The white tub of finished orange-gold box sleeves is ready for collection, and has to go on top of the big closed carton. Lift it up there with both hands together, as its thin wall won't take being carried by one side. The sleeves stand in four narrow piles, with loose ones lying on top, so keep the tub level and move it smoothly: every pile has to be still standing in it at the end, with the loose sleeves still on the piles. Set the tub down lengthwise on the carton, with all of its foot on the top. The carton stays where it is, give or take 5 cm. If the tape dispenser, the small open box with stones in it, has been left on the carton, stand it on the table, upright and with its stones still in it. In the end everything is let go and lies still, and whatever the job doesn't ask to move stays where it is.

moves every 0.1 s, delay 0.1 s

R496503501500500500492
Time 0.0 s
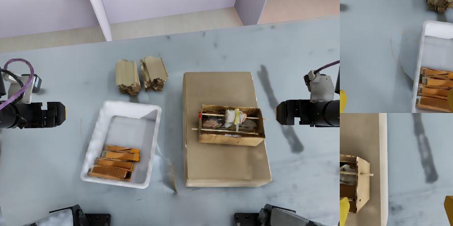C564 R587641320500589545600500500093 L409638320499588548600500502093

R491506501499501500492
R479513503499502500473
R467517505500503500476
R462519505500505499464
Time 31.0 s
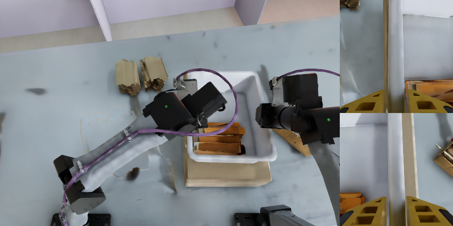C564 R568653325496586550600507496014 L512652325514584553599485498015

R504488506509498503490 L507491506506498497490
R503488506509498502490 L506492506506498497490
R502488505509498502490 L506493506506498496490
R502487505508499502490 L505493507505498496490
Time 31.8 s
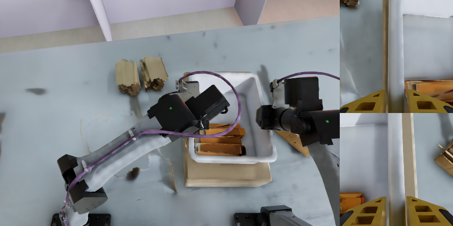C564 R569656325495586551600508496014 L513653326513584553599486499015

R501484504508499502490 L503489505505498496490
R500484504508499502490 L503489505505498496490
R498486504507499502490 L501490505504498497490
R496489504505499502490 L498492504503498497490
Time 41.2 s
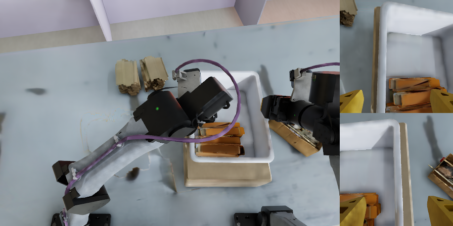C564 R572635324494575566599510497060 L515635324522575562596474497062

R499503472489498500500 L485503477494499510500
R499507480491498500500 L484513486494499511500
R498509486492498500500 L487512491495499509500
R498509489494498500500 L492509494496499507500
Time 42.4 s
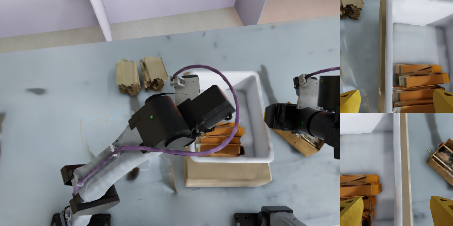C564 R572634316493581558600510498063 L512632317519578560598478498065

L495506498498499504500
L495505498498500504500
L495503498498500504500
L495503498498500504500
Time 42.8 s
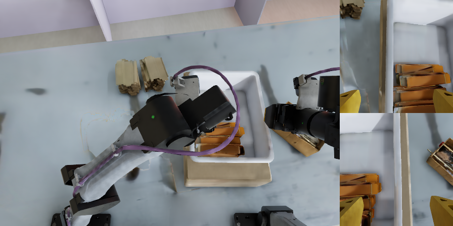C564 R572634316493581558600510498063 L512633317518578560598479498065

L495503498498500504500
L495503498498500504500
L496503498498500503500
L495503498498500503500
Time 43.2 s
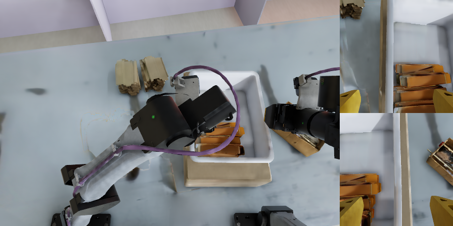C564 R572634316493581558600510498063 L512633317518578560598479498065

L495503498498500503500
L496502498498500503500
L496502498498500503500
L496502498498500503500
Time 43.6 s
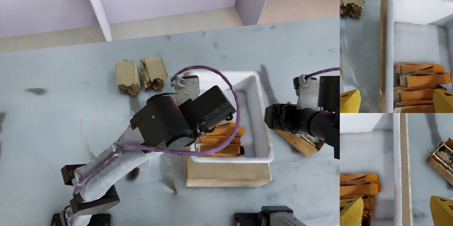C564 R572635316493581558600510498063 L512633317518578560598479498065

L496502498498500503500
L496502498498500503500
L495502498498500503500
L496502498498500503500
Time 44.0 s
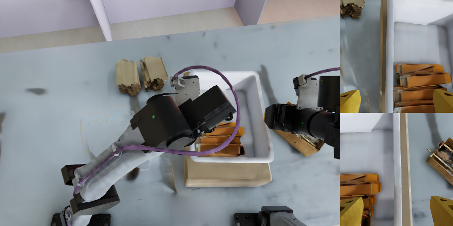C564 R572635316493582558600510498063 L512633317518578559598479498065

L496502497498500503500
L496502497498500503500
L496502497498500503500
L495502498498500503500
L495502498498500503500
L496502497498500503500
L496502497498500503500
L496502497498500503500
done
